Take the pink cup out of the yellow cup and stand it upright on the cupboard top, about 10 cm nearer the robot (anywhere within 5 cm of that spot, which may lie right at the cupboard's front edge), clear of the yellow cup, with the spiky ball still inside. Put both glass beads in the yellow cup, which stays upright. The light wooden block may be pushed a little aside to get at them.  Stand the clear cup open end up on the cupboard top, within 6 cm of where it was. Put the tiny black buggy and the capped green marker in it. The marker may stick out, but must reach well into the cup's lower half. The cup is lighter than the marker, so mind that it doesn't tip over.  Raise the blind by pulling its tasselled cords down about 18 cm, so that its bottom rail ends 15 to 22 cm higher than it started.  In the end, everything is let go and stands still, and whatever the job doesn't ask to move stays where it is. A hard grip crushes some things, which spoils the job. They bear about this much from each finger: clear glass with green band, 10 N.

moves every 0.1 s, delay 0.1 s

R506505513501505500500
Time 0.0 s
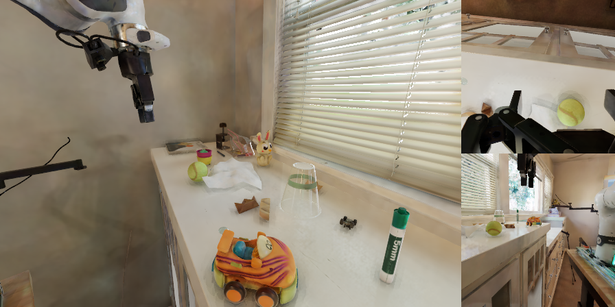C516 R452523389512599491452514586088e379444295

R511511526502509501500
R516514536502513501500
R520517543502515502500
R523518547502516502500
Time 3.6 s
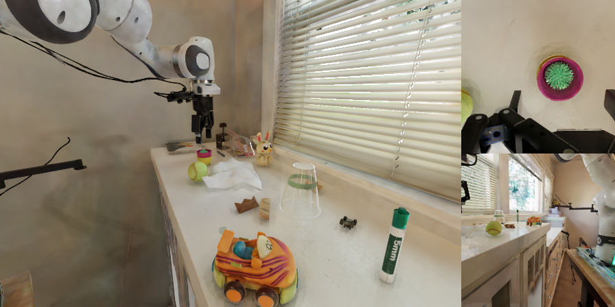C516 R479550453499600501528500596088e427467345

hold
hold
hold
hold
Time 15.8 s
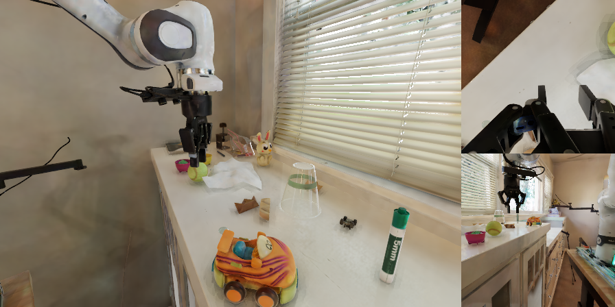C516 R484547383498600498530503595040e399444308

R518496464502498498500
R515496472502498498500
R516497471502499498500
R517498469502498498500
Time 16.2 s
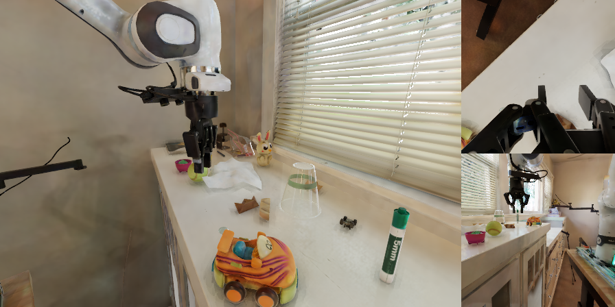C516 R488547373498600498530503595040e397443305

R520499463502498498500
R517498471502498498500
R517505472502498497500
R517512473502498497500
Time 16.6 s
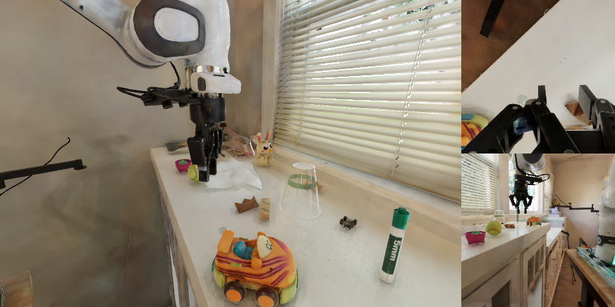C516 R492547362497600499530502595040e396443303

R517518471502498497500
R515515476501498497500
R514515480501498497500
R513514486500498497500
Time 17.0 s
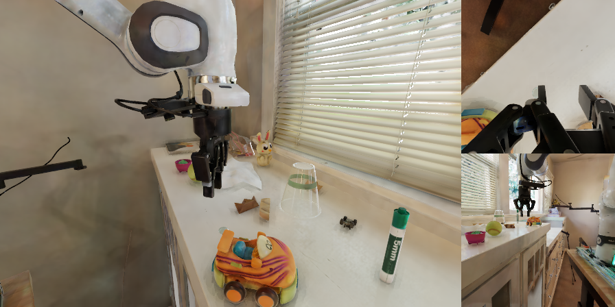C516 R495553354498600500530501595040e397443302

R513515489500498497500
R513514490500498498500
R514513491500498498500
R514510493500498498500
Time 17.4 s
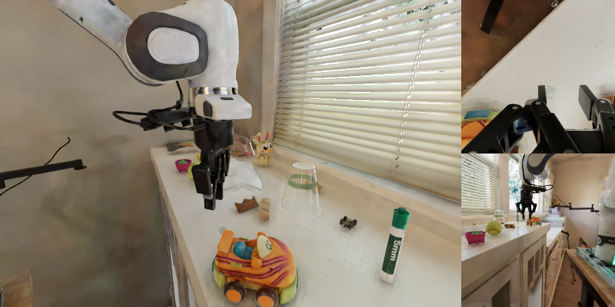C516 R496557350498600500530501595040e398443302

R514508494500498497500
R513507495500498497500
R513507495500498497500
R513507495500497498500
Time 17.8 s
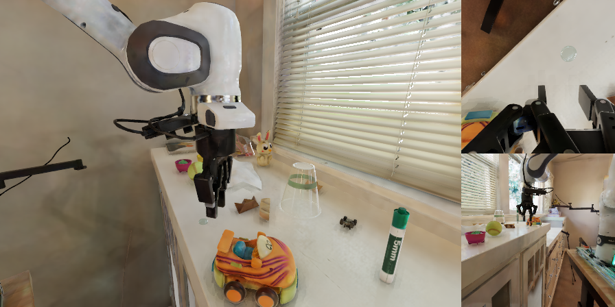C516 R497560348498600500531500595040e399443302

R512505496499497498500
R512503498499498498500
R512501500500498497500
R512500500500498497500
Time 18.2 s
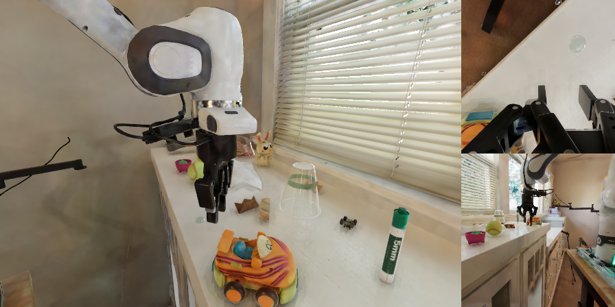C516 R497561347497600500530501595040e400443302

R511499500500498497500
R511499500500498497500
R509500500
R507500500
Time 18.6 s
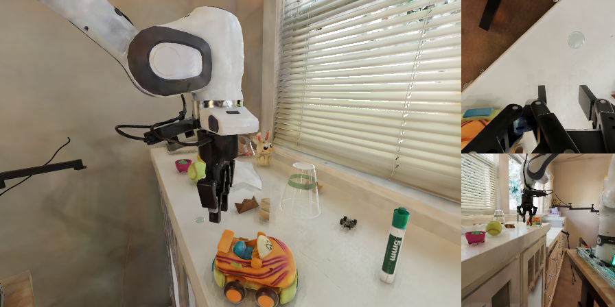C516 R498561347499600501530499595040e400443302

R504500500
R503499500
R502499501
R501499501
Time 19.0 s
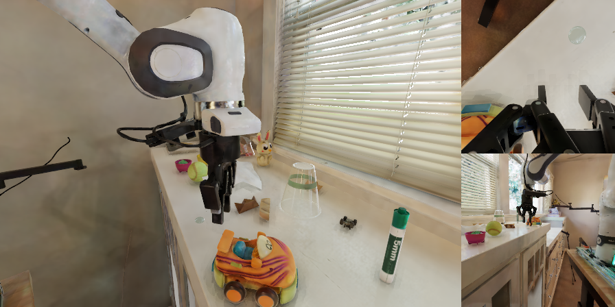C516 R499562347500600501529499596040e401443303

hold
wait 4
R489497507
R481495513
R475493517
